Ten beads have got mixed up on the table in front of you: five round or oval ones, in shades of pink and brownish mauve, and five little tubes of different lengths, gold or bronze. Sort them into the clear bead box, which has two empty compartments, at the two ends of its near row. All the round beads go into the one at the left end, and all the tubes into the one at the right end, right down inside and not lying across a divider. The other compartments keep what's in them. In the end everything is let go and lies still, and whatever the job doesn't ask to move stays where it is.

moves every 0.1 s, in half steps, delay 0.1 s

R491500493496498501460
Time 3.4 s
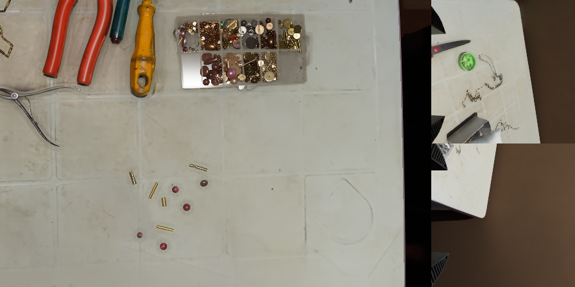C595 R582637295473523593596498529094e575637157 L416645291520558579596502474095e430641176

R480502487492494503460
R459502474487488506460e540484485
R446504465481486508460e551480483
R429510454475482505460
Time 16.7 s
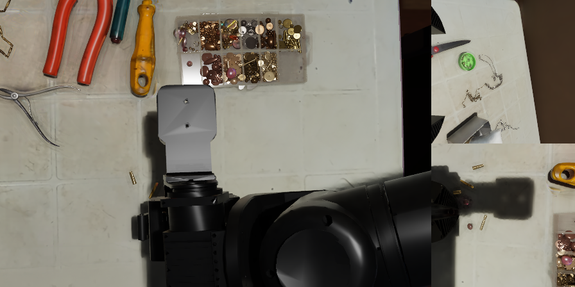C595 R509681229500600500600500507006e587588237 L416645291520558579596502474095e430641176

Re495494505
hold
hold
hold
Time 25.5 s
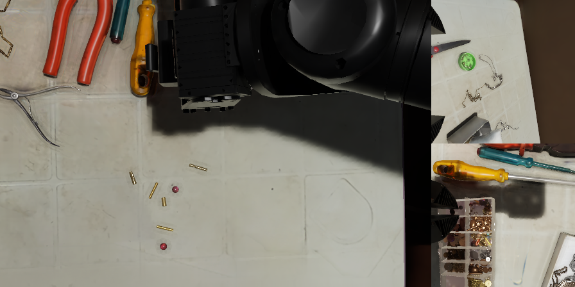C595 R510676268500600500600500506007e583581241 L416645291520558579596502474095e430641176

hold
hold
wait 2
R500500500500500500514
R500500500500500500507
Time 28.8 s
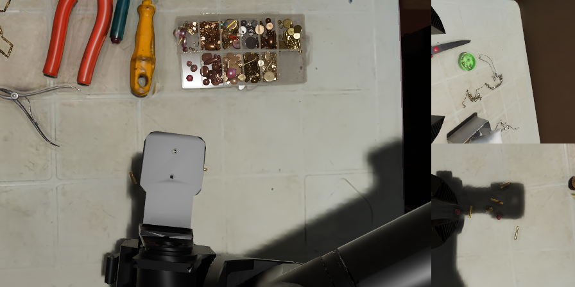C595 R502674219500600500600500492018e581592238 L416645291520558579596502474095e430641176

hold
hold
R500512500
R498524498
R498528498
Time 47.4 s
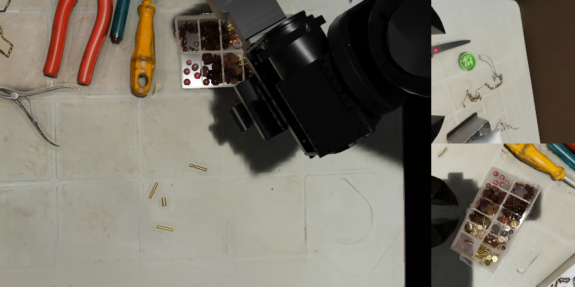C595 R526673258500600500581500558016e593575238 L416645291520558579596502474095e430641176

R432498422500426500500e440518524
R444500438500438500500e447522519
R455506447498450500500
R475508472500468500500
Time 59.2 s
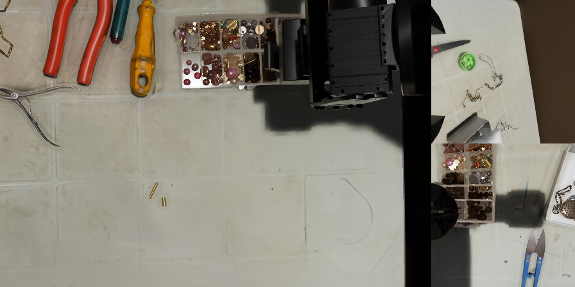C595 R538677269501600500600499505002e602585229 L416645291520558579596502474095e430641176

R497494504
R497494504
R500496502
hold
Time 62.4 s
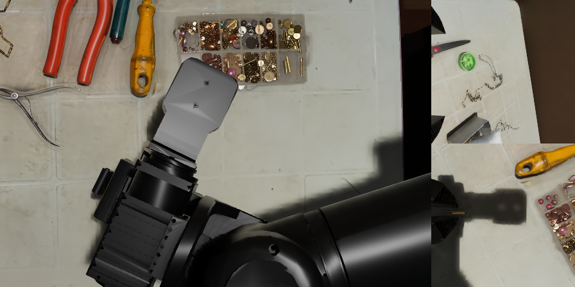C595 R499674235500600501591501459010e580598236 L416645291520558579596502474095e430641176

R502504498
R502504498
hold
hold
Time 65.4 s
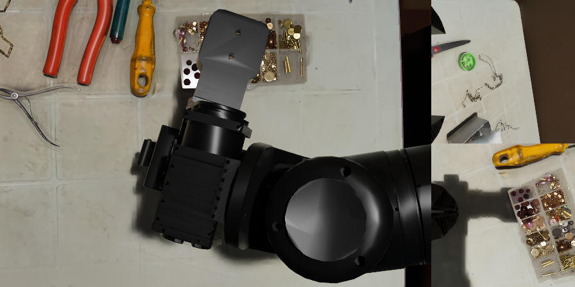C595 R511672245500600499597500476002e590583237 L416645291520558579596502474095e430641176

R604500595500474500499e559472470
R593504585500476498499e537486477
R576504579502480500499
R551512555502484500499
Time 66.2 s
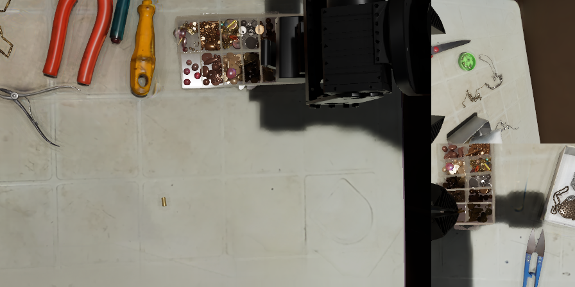C595 R536676269500600500600500503002e601576233 L416645291520558579596502474095e430641176

R504504499
hold
hold
R500502498500498498514
R500502498500498498508
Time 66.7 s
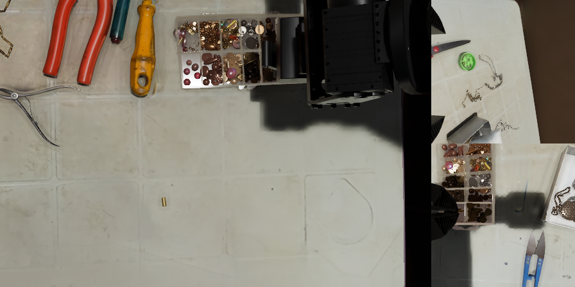C595 R537677269500600500600500504002e600576233 L416645291520558579596502474095e430641176

R500502498500500500505
hold
hold
hold
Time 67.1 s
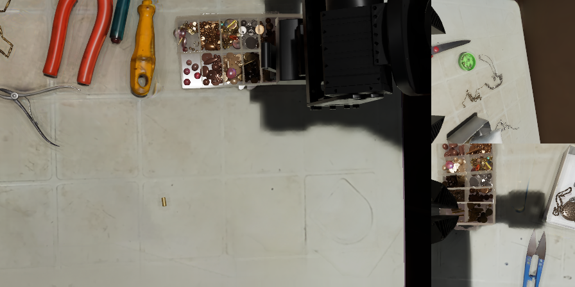C595 R537677269500600500600500504008e600576233 L416645291520558579596502474095e430641176

hold
R497486496500500500508
R491472491500500500508
R468472471500498500506
R448480453
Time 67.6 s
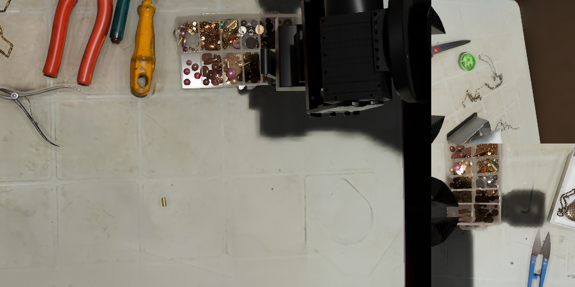C595 R536675266501600499600499504014e601576233 L416645291520558579596502474095e430641176

R428488432
R420494421500496502500
R417494414499494504500
R418494416499494504500e466538512
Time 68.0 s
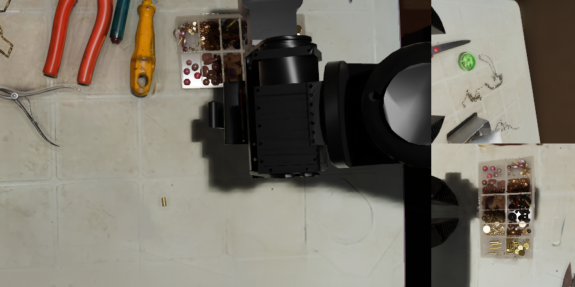C595 R523673253501600500600499505015e597579234 L416645291520558579596502474095e430641176

R420496419e458540514
R418496416500496502500
R434498433
R451502447
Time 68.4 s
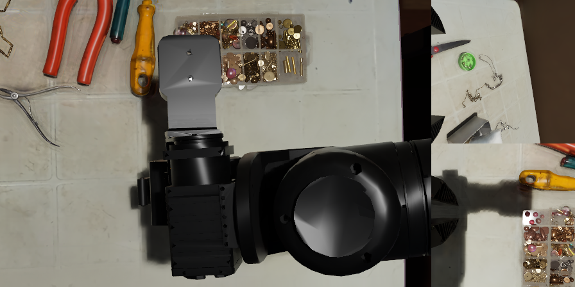C595 R508673237500600500600500507015e589586237 L416645291520558579596502474095e430641176

R473508472500498500500
R488512484e478486513
R499508496e488480513
hold
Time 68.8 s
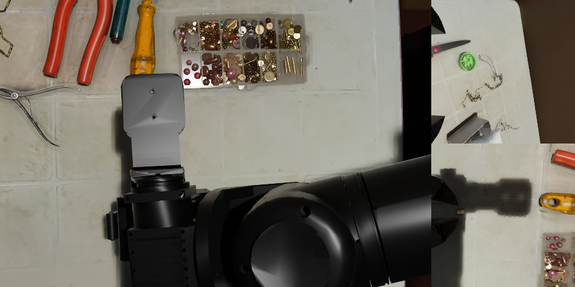C595 R502674231500600500600500509015e584588239 L416645291520558579596502474095e430641176

hold
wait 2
R498512500
R498526498
R500530498
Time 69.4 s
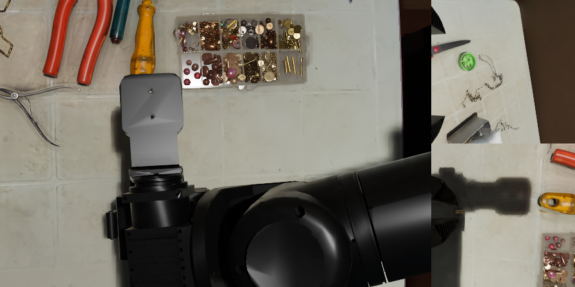C595 R502676231500600500600500509015e582587240 L416645291520558579596502474095e430641176

R500528498
R500520502e491496505
R500514500e493490505
R501506504
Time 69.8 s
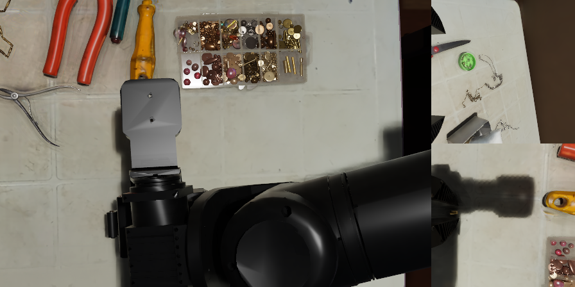C595 R502680231500600500600500509015e581588240 L416645291520558579596502474095e430641176

R502504502
R502504502500500500484
R500502502500500500484
R502502502500500500490
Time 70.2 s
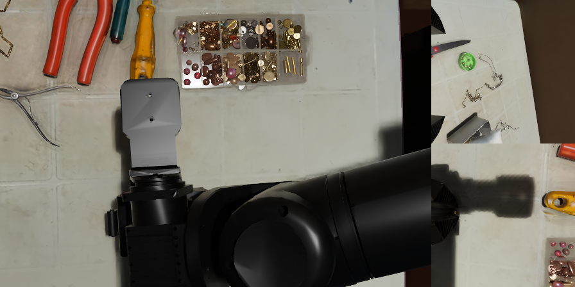C595 R502681231500600500600500509007e581588240 L416645291520558579596502474095e430641176

R504502503
R504502501
hold
hold
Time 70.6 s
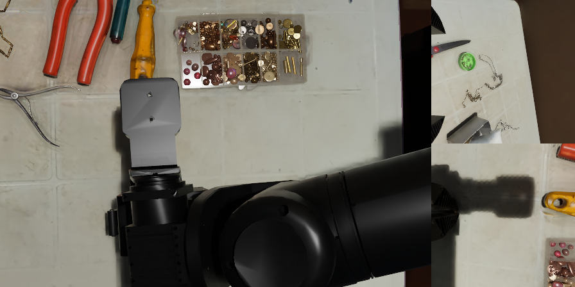C595 R502681231500600500600500509003e581587240 L416645291520558579596502474095e430641176

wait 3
R505484505
R507464507
R527450536
R546446563
R571466590
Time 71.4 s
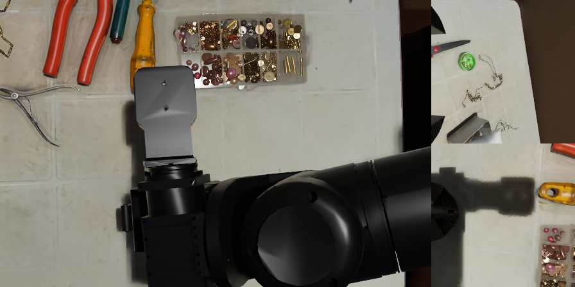C595 R507675234501600499600499510003e586583239 L416645291520558579596502474095e430641176

R581484602
R592494609
R595498608
R584504594e529494482
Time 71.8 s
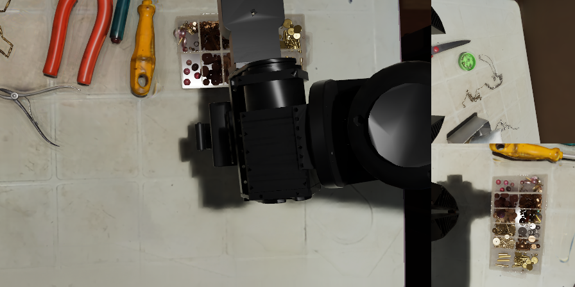C595 R521672251499600499599501510003e597574236 L416645291520558579596502474095e430641176

R574508581e518504486
R545514556
R529518540
R511516520
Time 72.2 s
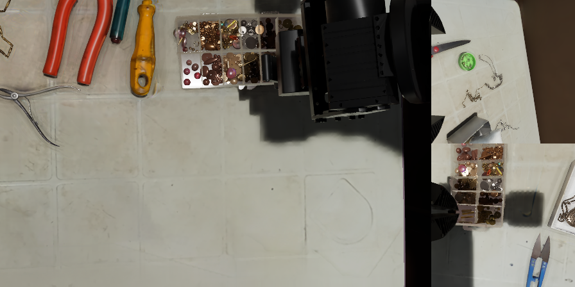C595 R537674267500600500600500509003e601574233 L416645291520558579596502474095e430641176

R503514506
R500508500
hold
hold
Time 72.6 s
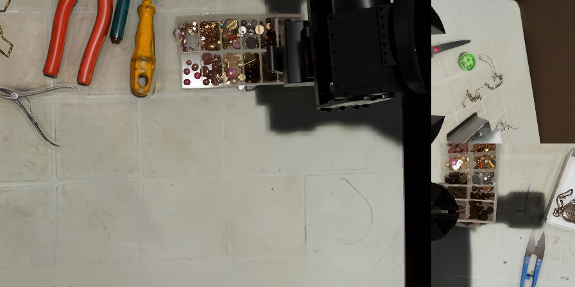C595 R538676269500600500600500509003e600574233 L416645291520558579596502474095e430641176

hold
R500502500500498500514
R500502500500500500507
hold
hold
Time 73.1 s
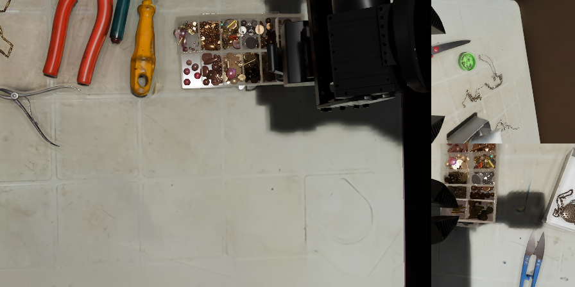C595 R538677269500600500600500509010e600575233 L416645291520558579596502474095e430641176

hold
hold
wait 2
R498482500500500500520
R498464498500500500520
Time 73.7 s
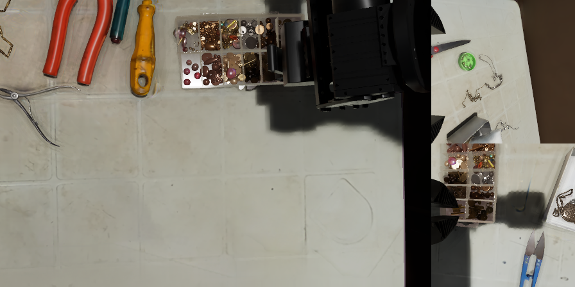C595 R538676268500600500600500509012e601574233 L416645291520558579596502474095e430641176

R490436487500500500515
R480418471502498502506
R469444460
R468476449
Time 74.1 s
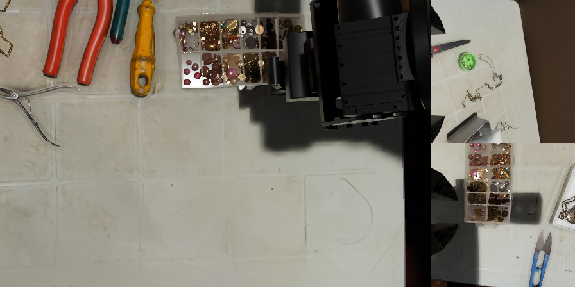C595 R536666263501600499600499509029e604570231 L416645291520558579596502474095e430641176

R475492458e509518491
R485496474e507518493
R491496495
R496496501
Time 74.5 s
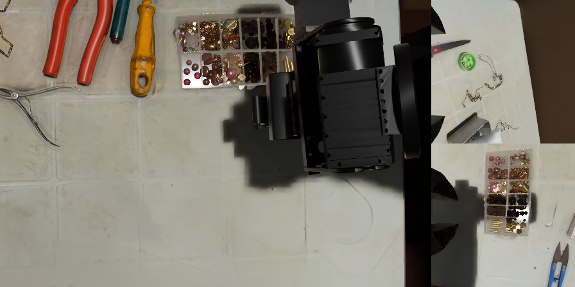C595 R533664256500600499600500509029e605572230 L416645291520558579596502474095e430641176

R497496506
R497496506
R497496506
R497496506
R499498504
hold
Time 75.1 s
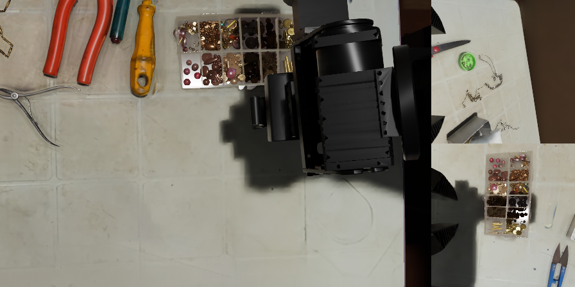C595 R532664256500600500600500510029e605572230 L416645291520558579596502474095e430641176

hold
hold
hold
hold
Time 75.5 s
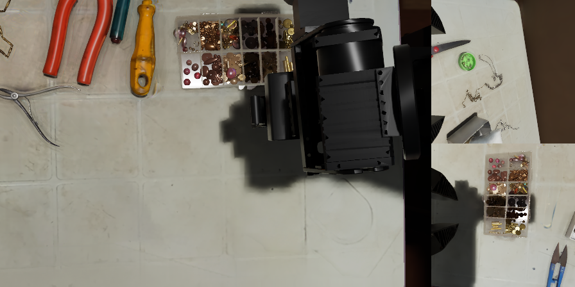C595 R532664256500600500600500510029e606572230 L416645291520558579596502474095e430641176

hold
hold
hold
hold
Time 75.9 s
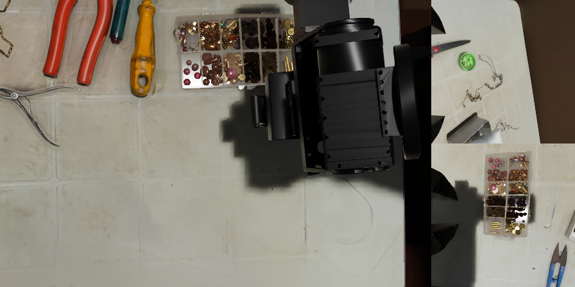C595 R532664256500600500600500510029e606572229 L416645291520558579596502474095e430641176

hold
hold
hold
hold
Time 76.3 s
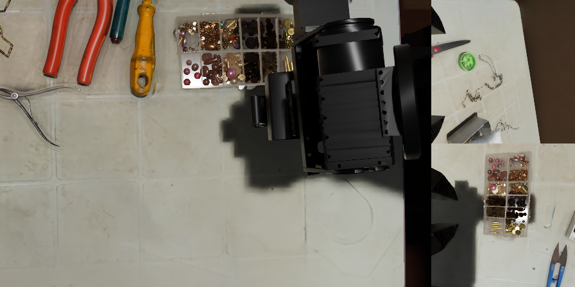C595 R532664256500600500600500510029e606572229 L416645291520558579596502474095e430641176

done
